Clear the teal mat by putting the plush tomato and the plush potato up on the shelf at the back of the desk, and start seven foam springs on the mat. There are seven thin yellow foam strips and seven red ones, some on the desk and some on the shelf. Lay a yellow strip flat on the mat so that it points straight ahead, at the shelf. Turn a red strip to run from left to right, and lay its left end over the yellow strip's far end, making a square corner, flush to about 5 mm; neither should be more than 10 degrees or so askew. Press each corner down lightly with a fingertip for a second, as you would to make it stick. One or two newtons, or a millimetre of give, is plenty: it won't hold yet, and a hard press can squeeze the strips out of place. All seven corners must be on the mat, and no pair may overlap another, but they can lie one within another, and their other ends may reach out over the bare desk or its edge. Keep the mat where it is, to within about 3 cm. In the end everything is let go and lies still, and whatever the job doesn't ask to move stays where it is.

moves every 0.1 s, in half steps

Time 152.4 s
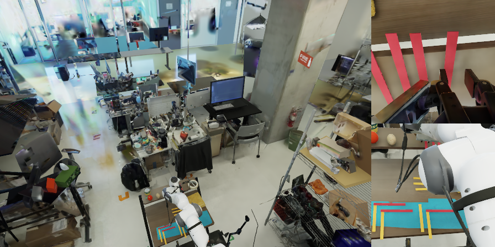C536 R464979599490594532404499471029e508883471

R509524511
R511522511
R511520511
R511520509
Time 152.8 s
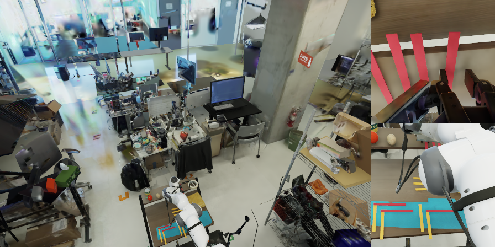C536 R465980600490594532404500471029e508884472

R507518507
R503514506
R500506502
R500506500
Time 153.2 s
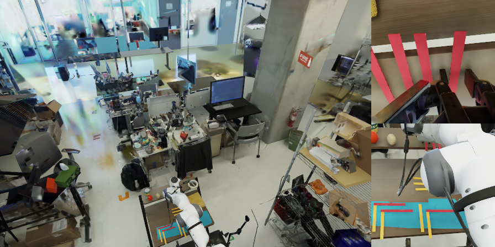C536 R466981601491594533404500472029e509886473

R500506496
R500506496
R500506496
R500506496
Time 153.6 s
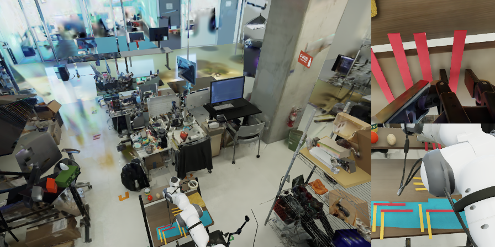C536 R466981601491594533404500472029e509886473

R500504496500500500470
R500504496500500500470
R502504496500500500473
R504504496500500500484
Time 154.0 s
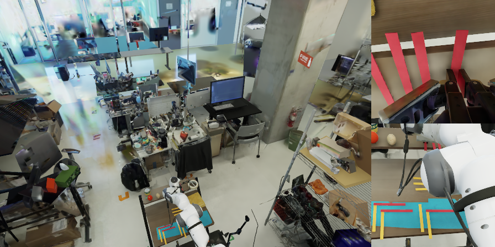C536 R465981601490594533404500472011e509886473

R505486493500500500489
R507466489500500500489
R518450464500506500489
R530434437500512500490
R536432416500526500490
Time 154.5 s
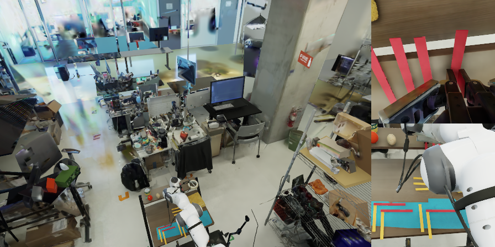C536 R466980599491594533403500475011e508881471

R540434401500540500490
R545446391500550500490
R549456386502554500490
R551464388502556502490
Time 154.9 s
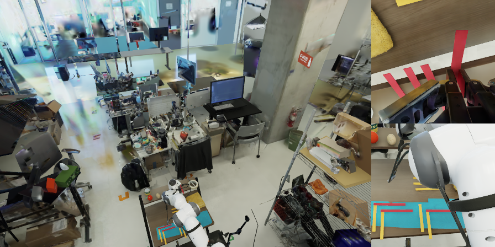C536 R470976587501595533400502497011e502868463

R553470390502558502490
R553474394502558504490
R552478398505558506490
R548484403505558506490
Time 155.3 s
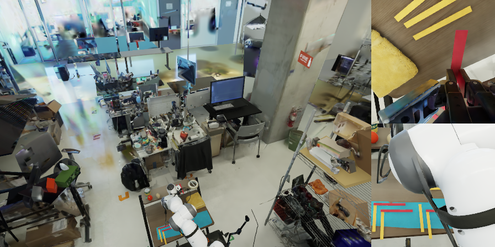C536 R477978574512594531403504525011e496861454

R545490405507558507490
R541496409507558507490
R539502412507558507490
R536510418505558508490
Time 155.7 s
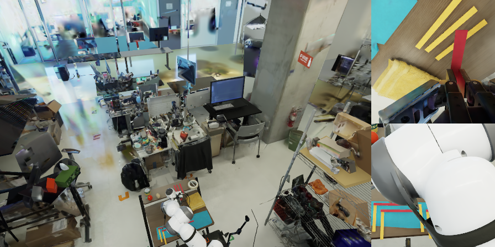C536 R482982561521594528414504551011e490859447

R534516424505558508490
R535526430505558506490
R534534436505558506490
R532540440504558504490
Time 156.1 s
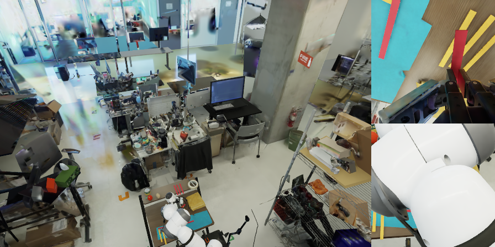C536 R487989551527594522431503573011e486861442

R529544445504558504490
R527546451504558504490e476524486
R524544455504556504490e481526490
R515526470504542504490
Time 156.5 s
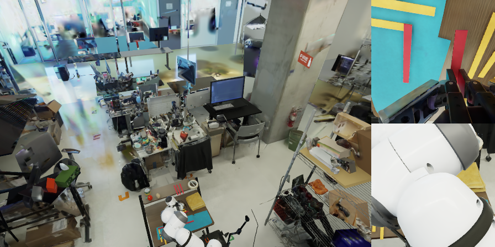C536 R491997544532593516451502587011e482865441

R508522475503530506490
R502520478503522506490
R498520480503518508490
R498518480503514506490
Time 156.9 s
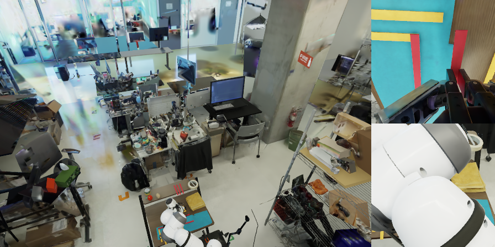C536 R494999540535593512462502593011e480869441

R496512484503512506490
R493508491503508508490
R491504495503506508490
R490502499503504508490
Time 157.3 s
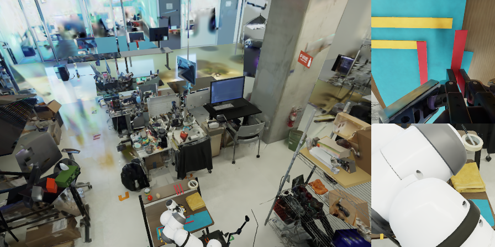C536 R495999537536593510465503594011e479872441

R488502501505504508490
R488504503505504510490
R489502507505504510490
R487498509505502510490
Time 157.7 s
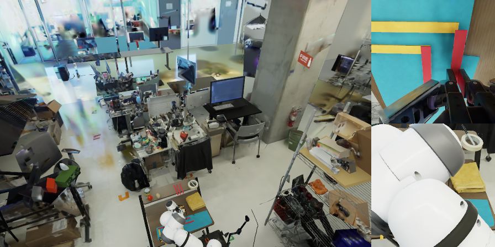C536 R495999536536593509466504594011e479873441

R487492513505502510490
R486488516505502510490
R486486516507502509490
R486486516507502509490
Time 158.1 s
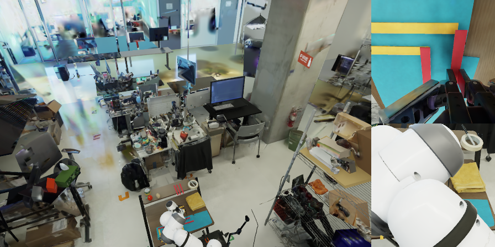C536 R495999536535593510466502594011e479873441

R487488511505502508490
R492488505501502506490
R494490501
R496492498
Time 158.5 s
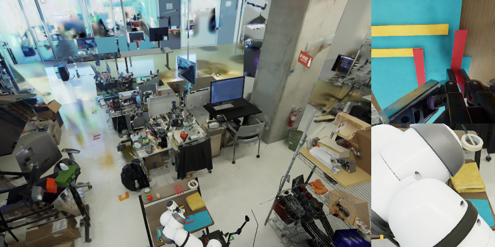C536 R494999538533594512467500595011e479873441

R498494496
R499496494
R501500494
R501502492
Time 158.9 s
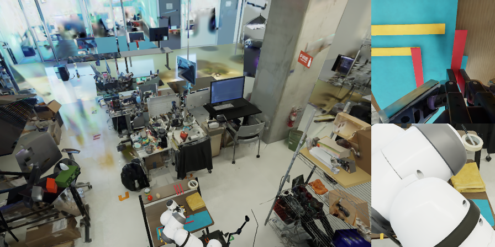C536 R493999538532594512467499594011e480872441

R503502492
R503502494
R503500494
R504500496
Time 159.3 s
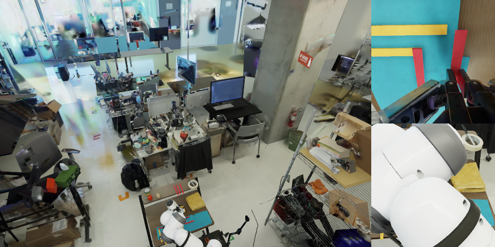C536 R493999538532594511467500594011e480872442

R502498496
hold
hold
hold
